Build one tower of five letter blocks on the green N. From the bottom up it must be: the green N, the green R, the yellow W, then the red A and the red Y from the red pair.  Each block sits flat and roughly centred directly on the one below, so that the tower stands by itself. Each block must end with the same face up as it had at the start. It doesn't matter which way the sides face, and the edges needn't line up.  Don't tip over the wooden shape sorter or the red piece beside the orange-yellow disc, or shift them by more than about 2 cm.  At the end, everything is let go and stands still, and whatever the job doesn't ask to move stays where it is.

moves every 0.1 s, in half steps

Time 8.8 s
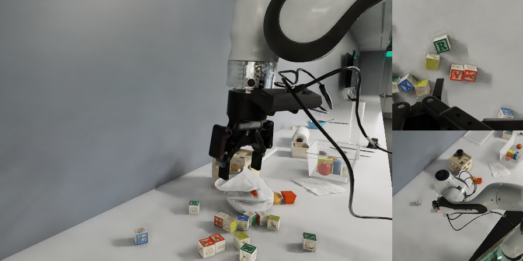C511 R522551376496600506421500439088e627447321

R502512502500498500471
R502524504500498500471
R509554515498492498474
R514582525498484498484
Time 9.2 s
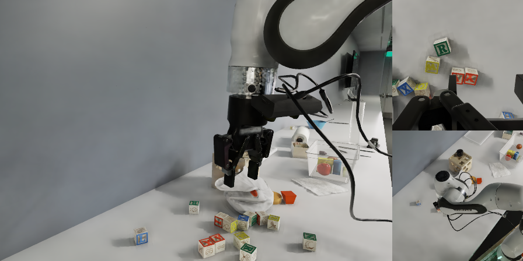C511 R523555376496600505422500438061e626447323

R525620542496474496494
R533648559494466496500
R535658565495464494500
R533658565495464494500
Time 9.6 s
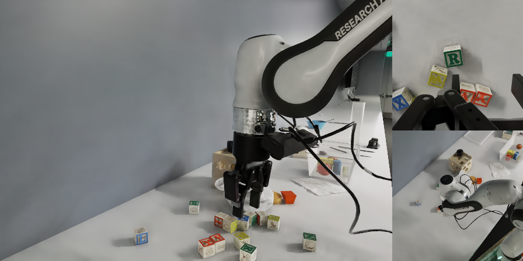C511 R528575382498600502431500427058e619449331

R524636552496468496500
R515614541496474498500
R506580529498482498500
R500554520500486500500
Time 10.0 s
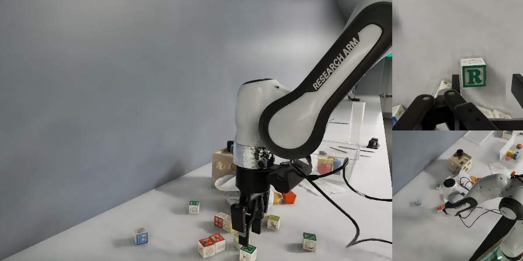C511 R532592386501600498439499421058e611452342

R497526516502490500500
R493508515504494500500
R493498515504494500500
R493494515504496502500
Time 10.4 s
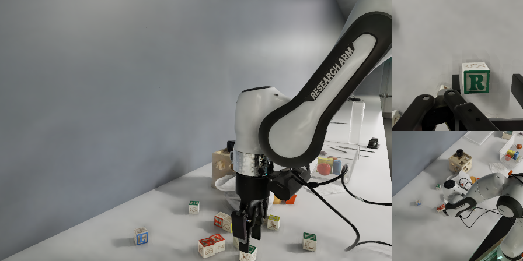C511 R532595386501600498441499419058e609453344

R493494515
R495494516
R497496514
R497498510
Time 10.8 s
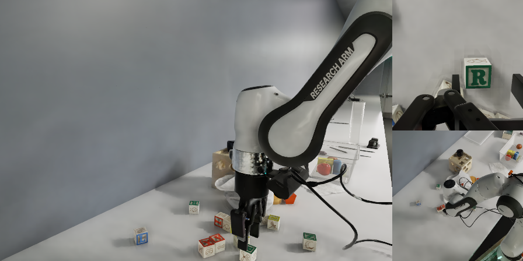C511 R531594388500600499442499419058e609453344

R499498506
hold
hold
hold
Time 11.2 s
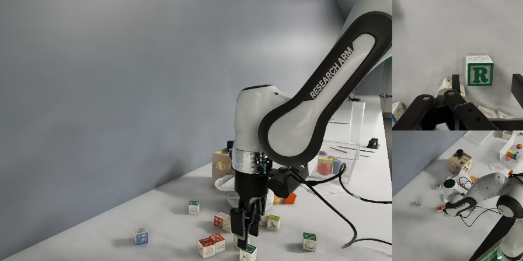C511 R531594388500600500442500418058e609453344

hold
R502516500
R502530502
R504544500
R504554498
R502548496
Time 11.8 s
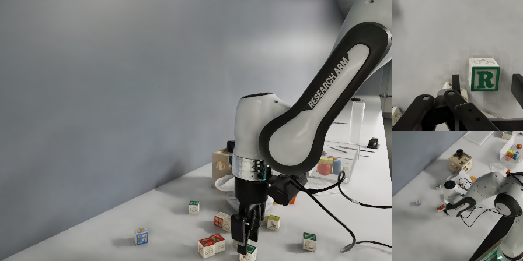C511 R531599389500600500443500418058e607455347

R502540496
R500526496500504498460
R500516496500506498460
R498508496502506500460
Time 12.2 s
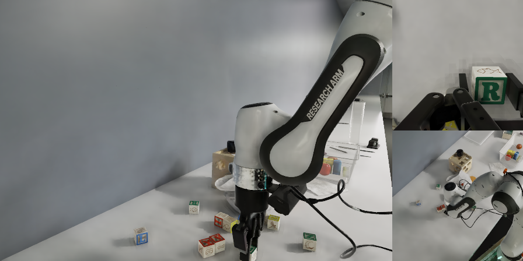C511 R532603389500600499444499417039e605456349

R496502498502506500460
R498500496502506500466
R503498492500506500470
R509486485500506500470
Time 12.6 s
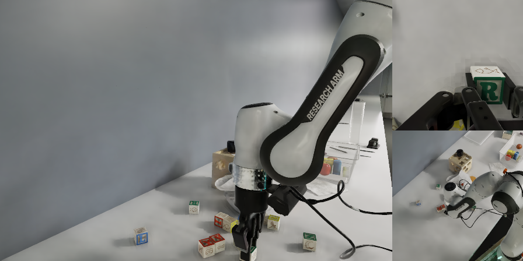C511 R532603389500600500444500417030e605456349

R514476477500506500470
R524442476500504500490
R532412475
R561394491500496498490
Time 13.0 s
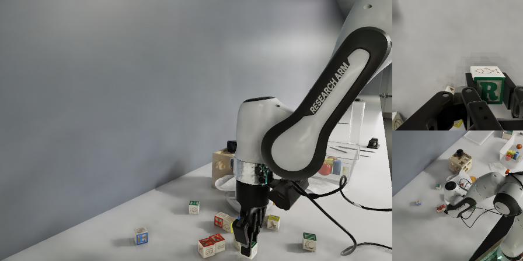C511 R532598389499600500443500418030e608454346

R588386509498486498490
R630408531498476498490
R661434544498470498490
R673468541496468500490
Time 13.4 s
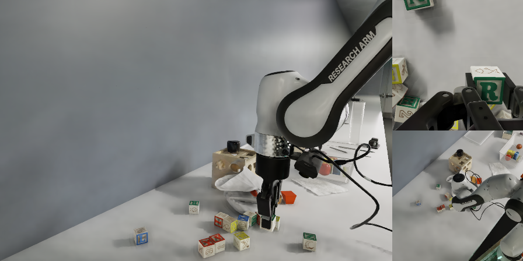C511 R548586397500600502453502412030e619449337

R672490531496468500490
R643508514494472499490
R614516504496478502490
R569520494498484504490
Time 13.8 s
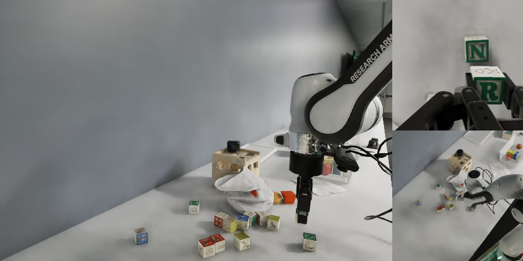C511 R569588404502600500465501406030e625448333

R539522489500490504490
R517514485500494504490
R507506487
R503502488
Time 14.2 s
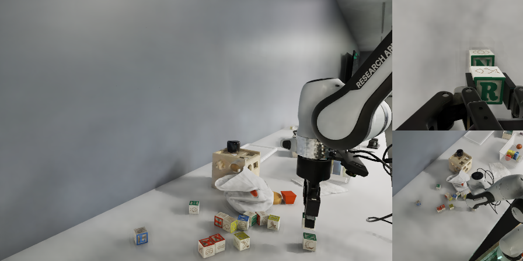C511 R572590403502600500468501405030e626448333

R503500490
R503500490
R503500490
R503500490
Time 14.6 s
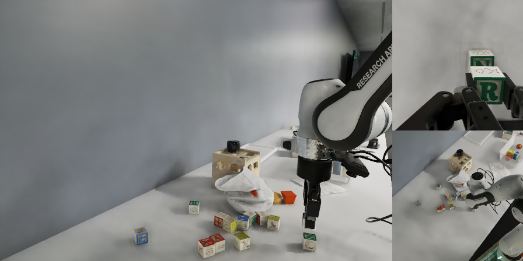C511 R572590403501600500469501405030e626448333

R501498492
R501496494
R500494496
R500494498
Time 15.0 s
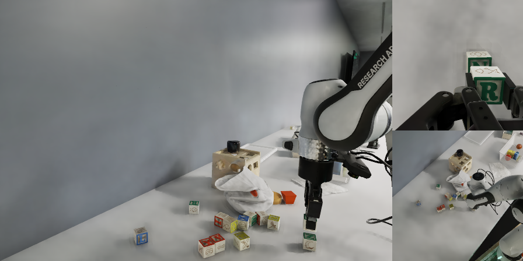C511 R572590402500600500469500405030e626448333

hold
hold
hold
hold
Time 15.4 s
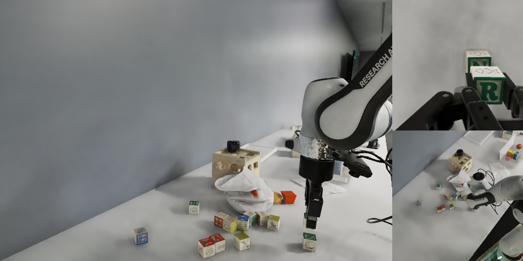C511 R572590402500600500469500405030e627448332

hold
R502514502
R506524503
R506532504
R503538506
R499536508
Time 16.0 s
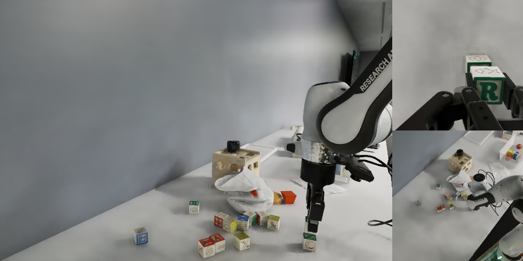C511 R573592401500600500468500405030e626448333

R497530508
R497522508
R497516508
R497512510
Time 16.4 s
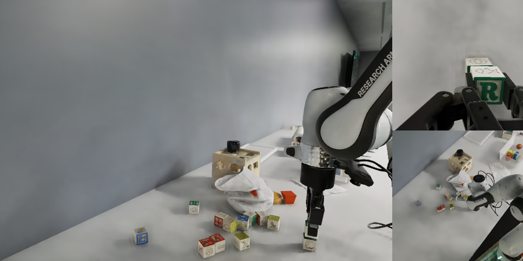C511 R573594401500600500468500405030e625448335

R497510510
R497510510
R497510508
R499508508500500500528
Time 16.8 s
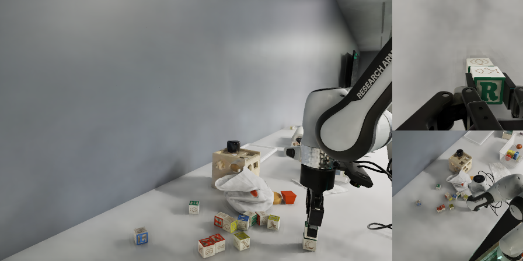C511 R573595402500600500468500405030e624448336

R497504508500500500528
R497498508500500500528
R497494506500500500520
R502480498500500500510
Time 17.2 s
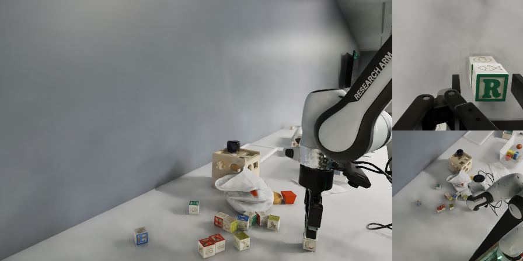C511 R573596403499600500468500405058e624448337

R509470489
R505438484498504498500
R502406480498508498500
R459400484498526498485
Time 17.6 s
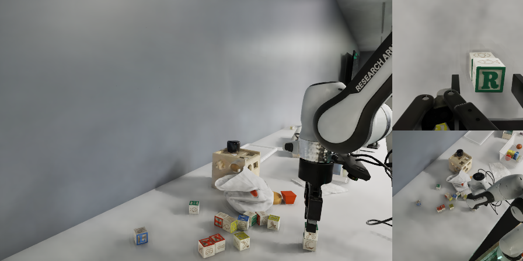C511 R572590403500600500467500406057e625448334

R419406487500544500485
R369446483498568500488
R337486480496586500500
R327526479492592499500
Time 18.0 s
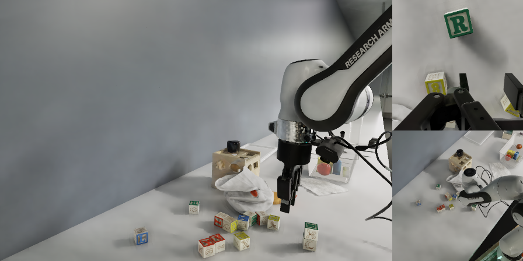C511 R555580403498600504440502420043e624448332

R327556481490592499500
R359574488490578497500
R384578496494564496500
R424568502496544496500
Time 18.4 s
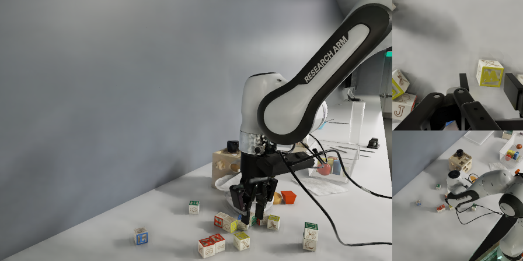C511 R534589401499600500415499447043e612453345

R452554502498528496500
R474530502500518496500
R488512501502510498500
R494500497502508498500
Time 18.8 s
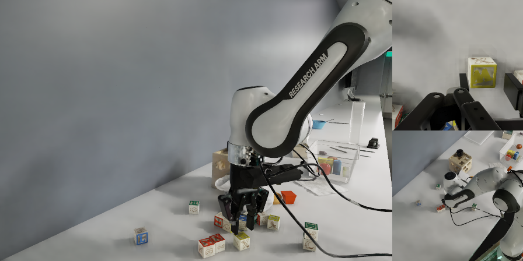C511 R530595401499600498412498453043e607456351

R496494496504506498500
R498494496504506498500
R498494496504504496500
R500494496
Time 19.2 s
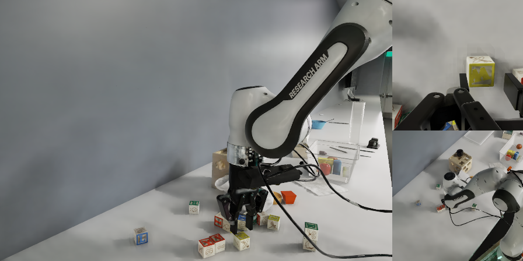C511 R529595401499600499411499455043e607456351

R502494496
R504496498
R506496501
R506496501
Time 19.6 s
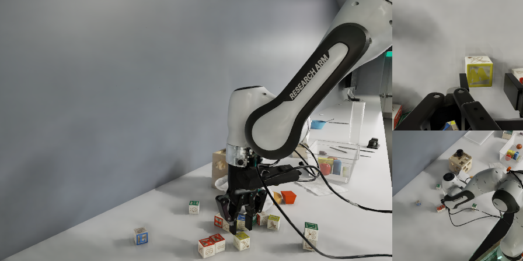C511 R529595401500600500410500456043e606456351

R506496499
R504496496
R504498496
R504498496
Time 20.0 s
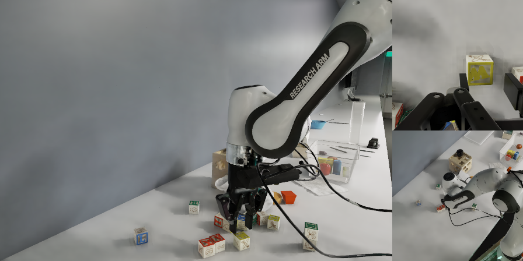C511 R529594401500600501410500456043e606456350

R504500496
R504500496
hold
hold
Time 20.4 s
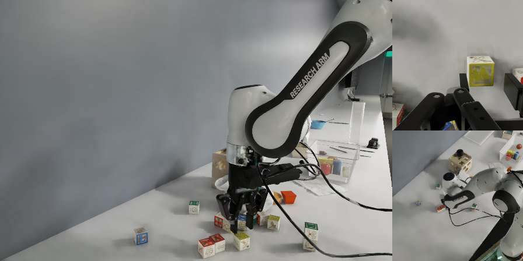C511 R530594401501600500410501455043e606456350

hold
R500516498498498502500
R498530500498496502500
R496544500
R494556503
R490556505
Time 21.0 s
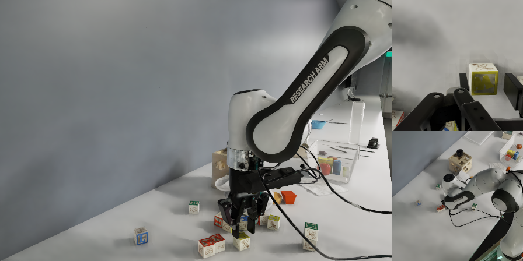C511 R531598400502600499411501455043e606457352

R489552507
R487540509502498504460
R487530509502498504460
R485522509502500504460
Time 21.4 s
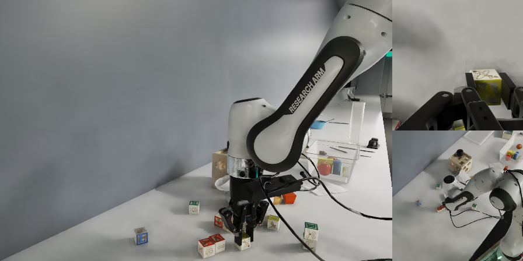C511 R531602400502600499411502453030e604458354

R485518509502500504470
R487516507502500504470
R490514505501500506470
R496502498
R501490490
R509456487502498504490
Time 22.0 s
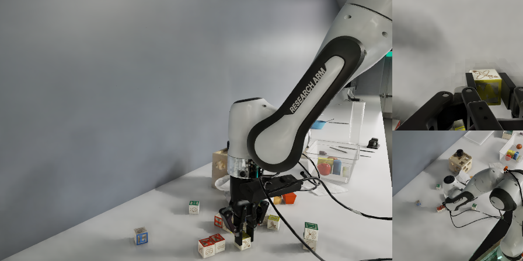C511 R531601400502600499412502453030e605458353

R515424485501496506490
R545394494500478504490
R574378500498460504490
R620392508498438504490
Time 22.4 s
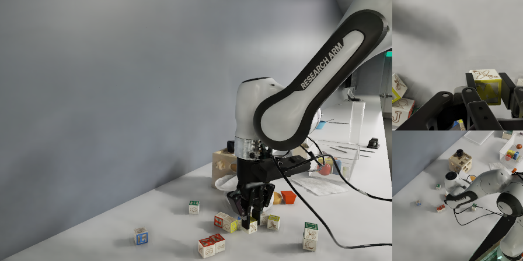C511 R537588400502600500418502443030e612453344

R654412511498424504490
R670446506498418504490
R671470500497418506490
R643494494497430506490
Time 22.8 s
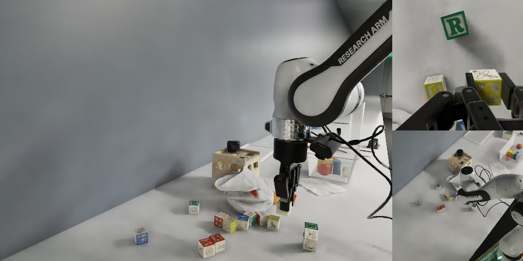C511 R560579403503600500446502416030e625448331

R617508490497440506490
R571518492499460506490
R534524497499476508490
R510520503501486508490
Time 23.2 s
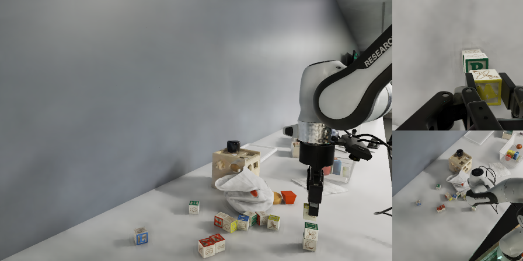C511 R573581401504600499464500407030e631447326

R497514508503492508490
R493508511503496508490
R491504513503498508490
R491504513501498508490
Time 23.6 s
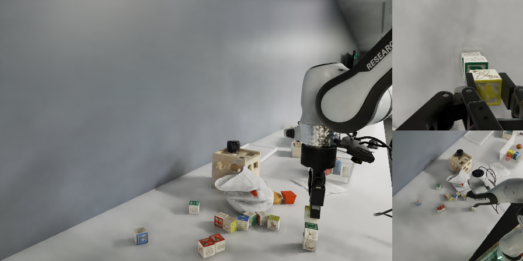C511 R573582400503600499465500406030e631447326

R491504513501498508490
R495504512501498506490
R497506508
R498506504
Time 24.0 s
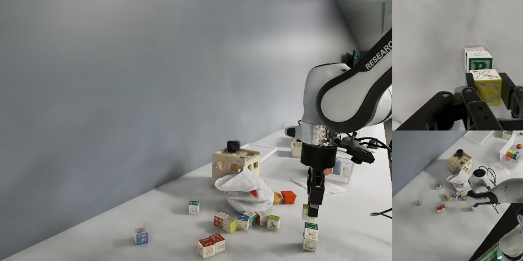C511 R573582402500600500466500406030e631447326

R498504500
R496504500
hold
hold
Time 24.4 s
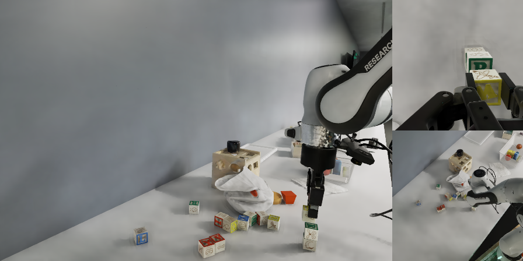C511 R573583402500600500466500406030e630447326

hold
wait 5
R506504501500504500490
R514512499500508500490
R514518499500508500490
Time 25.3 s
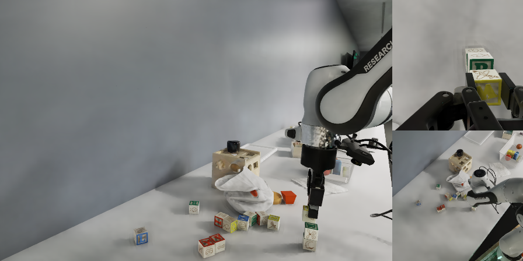C511 R573583402500600500465500406030e630447327

R512524497500506500490
R508522495
R505518492
R504512494
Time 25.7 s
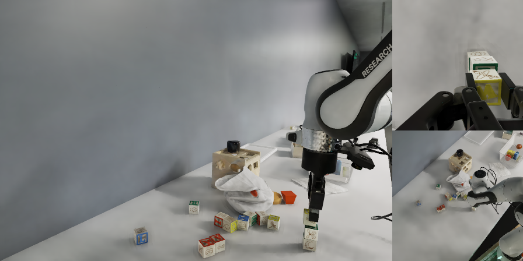C511 R574586403500600500465499406030e629447328

R504506494
R504504494
R504502494
R504502494
R504502494
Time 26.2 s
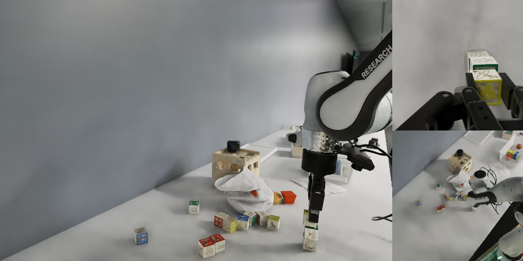C511 R574586402500600499464499407030e629447329

R504502494500502500528
R502502496500502500528
R502498496500502500528
R502494498500500500520
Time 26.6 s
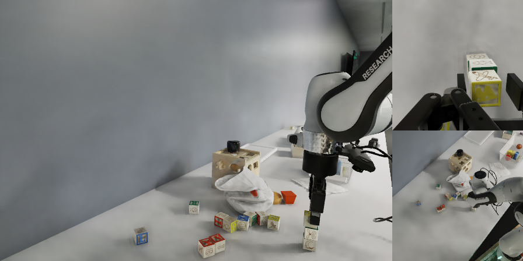C511 R574587402500600499463499407052e629447328

R504480494500500500510
R507466489
R501432486500496500500
R496404480500492498500
